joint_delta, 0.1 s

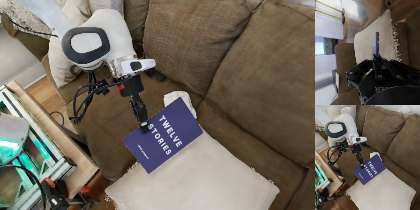R joints 41 63 -56 -140 15 157 -1, 305 -343 289, -42 -62 -66, 17 66 -73, 10. Camera 231 -527 741, 31 39 -86, 64 -76 -11

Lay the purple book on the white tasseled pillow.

R512739487608504446652490
